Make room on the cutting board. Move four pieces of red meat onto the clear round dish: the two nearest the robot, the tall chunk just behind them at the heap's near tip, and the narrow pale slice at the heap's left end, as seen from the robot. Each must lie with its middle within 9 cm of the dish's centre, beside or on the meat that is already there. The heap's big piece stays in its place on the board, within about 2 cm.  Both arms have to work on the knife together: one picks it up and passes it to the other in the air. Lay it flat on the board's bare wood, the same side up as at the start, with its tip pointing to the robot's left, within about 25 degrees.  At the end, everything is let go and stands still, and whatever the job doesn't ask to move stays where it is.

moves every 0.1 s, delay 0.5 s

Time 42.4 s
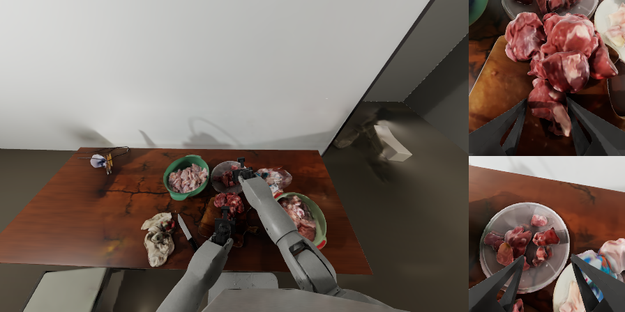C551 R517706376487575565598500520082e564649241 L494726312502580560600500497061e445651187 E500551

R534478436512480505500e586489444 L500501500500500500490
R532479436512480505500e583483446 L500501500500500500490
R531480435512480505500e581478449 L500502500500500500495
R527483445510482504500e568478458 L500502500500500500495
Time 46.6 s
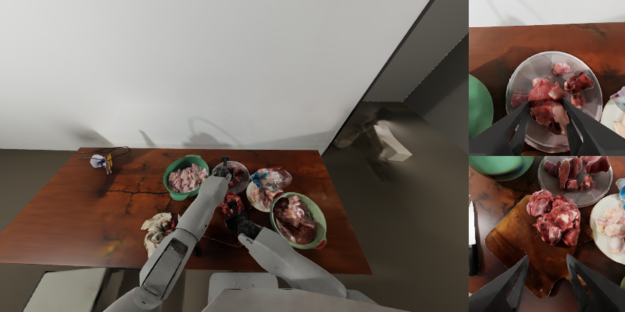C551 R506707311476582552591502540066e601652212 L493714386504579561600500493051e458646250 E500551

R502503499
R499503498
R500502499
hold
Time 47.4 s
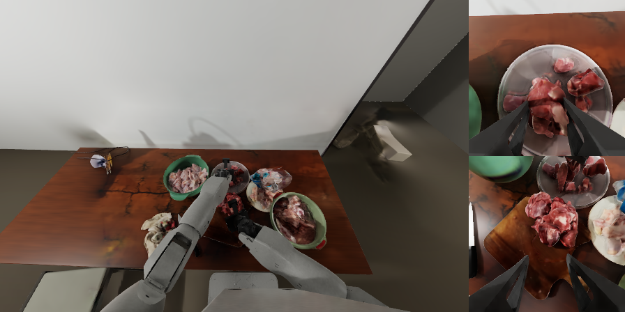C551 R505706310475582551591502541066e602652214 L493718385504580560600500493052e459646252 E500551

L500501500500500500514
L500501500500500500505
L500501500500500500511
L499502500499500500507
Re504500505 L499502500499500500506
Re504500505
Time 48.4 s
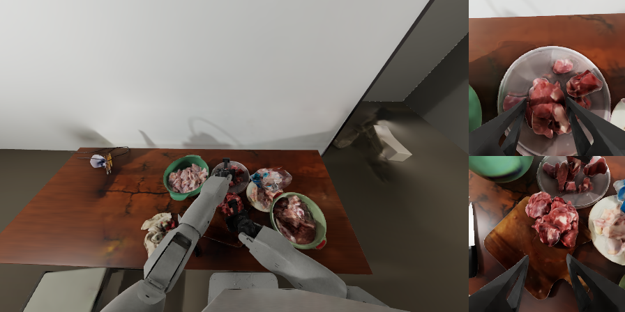C551 R505706310475582551591503541066e602652214 L493717385505580560600500493066e459646252 E500551

L478476460507500502500
Re505499507 L471479448510500503500e453511440
Re505499508 L466481438513500504500e445507429
R501501502 L463481434514501504500e444501424
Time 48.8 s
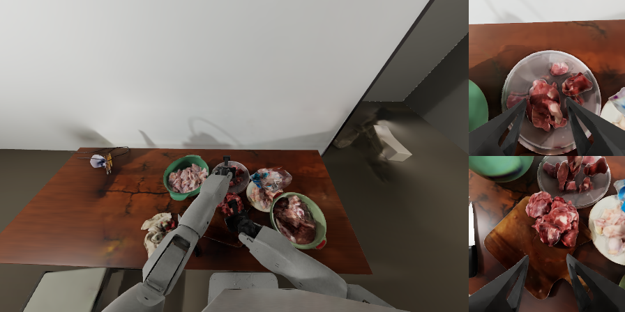C551 R505706310475582551591502541066e603652215 L495707384505578562600499493067e456647247 E500551

R501501502 L466487428510498502500e458499421
L471493426506495500500e471498422
R499502499 L479498439503495499500e481498437
R498512506498503499500 L483505437501495498500e487496437
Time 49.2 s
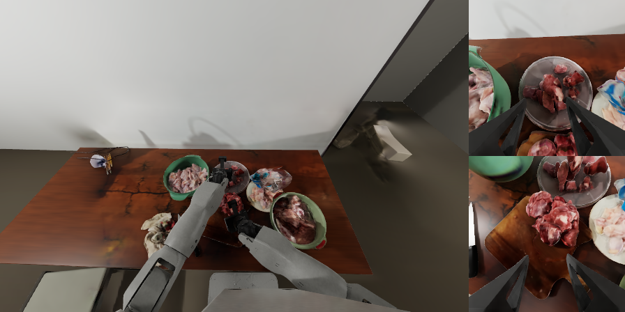C551 R504706309474582551591503542066e604651216 L487695370503570572600502493067e446650231 E500551

R498513506498503498500 L488508451500496499500e493497452
R495519509497504497500 L488512450499495499500e496495452
R493510506 L492510462499496499500
R492519512498503499500 L491510458499495498500
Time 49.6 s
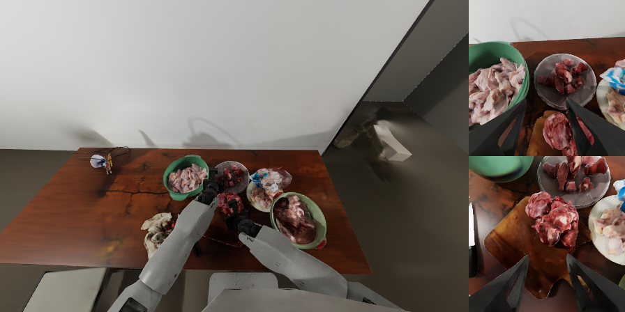C551 R505706311475582552591502541066e603651217 L477691352500562578600504498067e435650210 E500551

R494514508 L492509468499496498500
R497524513499503498500 L491510459498495498500
R494514509 L493510466498496499500
R494514509 L493510459499496498500
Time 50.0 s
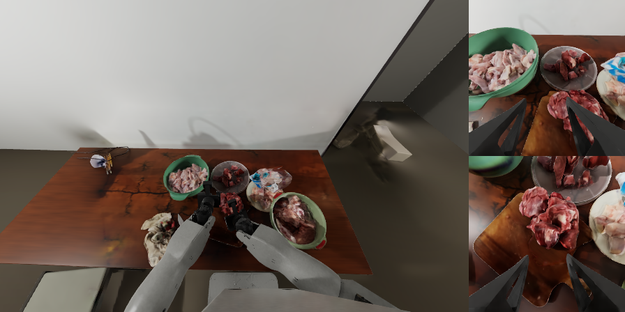C551 R504712313480584550593500537066e599652218 L473693334496562578600501504067e432649193 E500551

R495508505 L495510467499497498500
R498513507 L493511458499495498500
R500513504 L495510467499496499500
R501517505 L496512458498496498496
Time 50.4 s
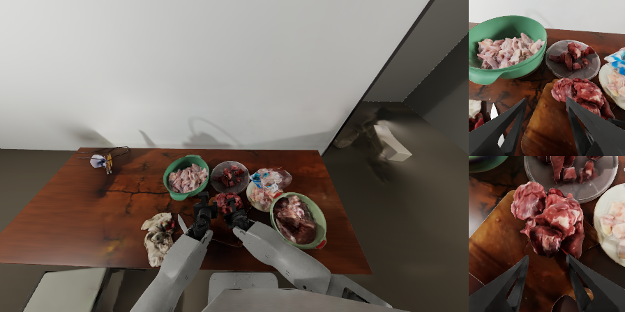C551 R504719317484585550594499533066e595653221 L469695321492563578599499511067e432646180 E500551

R503517502 L498511467498497498500e507490471
R503521504 L499512458499496497500e509486464
R505520502 L500511466499497497500
R507519499497500499495 L502515454498496496500
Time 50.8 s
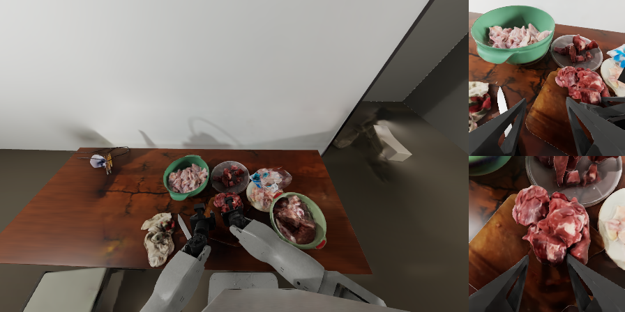C551 R500719320482584551594499534066e592653223 L466697308489563577598496517067e432641168 E500551

R512514498497501498495 L503519441498494495500
R503504498499500500490 L504521430498493494495
R500502499500500500490 L506525425497493494495
R500502498500500500490 L503526435496493495490
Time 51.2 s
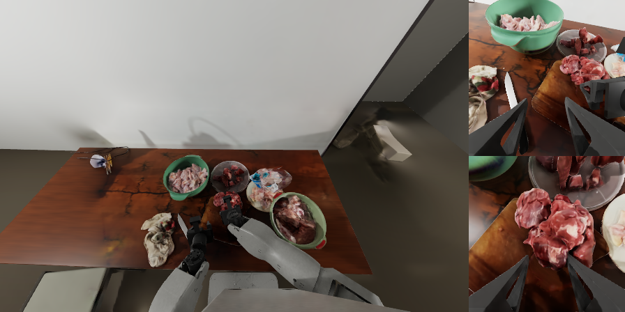C551 R497721322480583552594501534066e590653225 L465700295487564576597493522063e434636156 E500551

R500502498499500500490 L501526445495493495493
R500502498500500500490 L496524474493492498500e504499496
R500502499500500500490 L491522498490491500500e506514511
R500502500500500500490 L493511511495495501500
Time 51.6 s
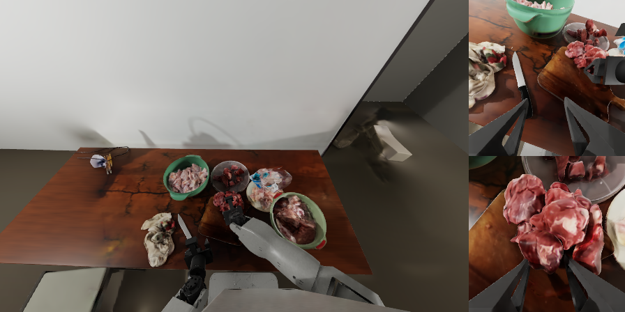C551 R501725322482585550594500534052e590653226 L466706273485565575594486531058e436627143 E500551

R500502500500500500490 L497500513
R500501500500500500490 L501500502
R500501500500500500490 L503504496
R500501500500500500490 L501503497
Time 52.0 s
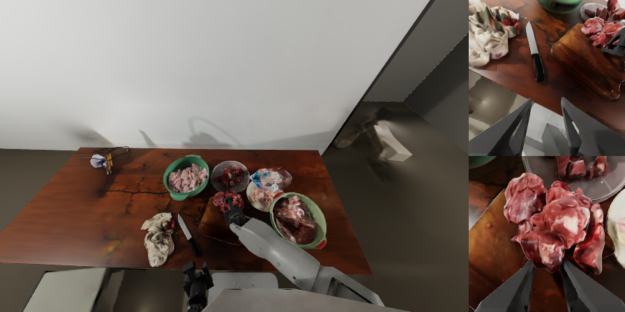C551 R501725322482585549594500534040e590653226 L465717257480574564590488543050e439622135 E500551

R500502500500500500490 L501503497
R500502500500500500495 L501503498
R500501500500500500495 L501502499
R500501500500500500495
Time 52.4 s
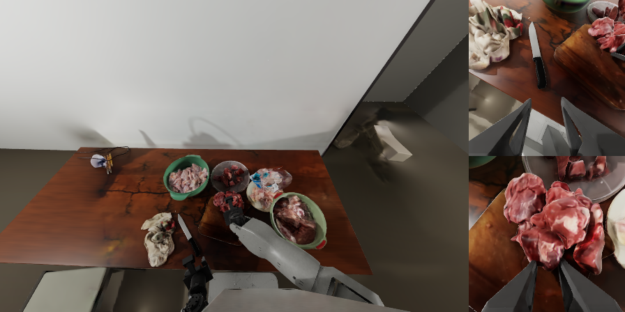C551 R501725322482585550594500534033e590653225 L464716262478572565589488544050e439625138 E500551

R500501500500500500505
hold
R499501500500500500514
R498502500500500500507
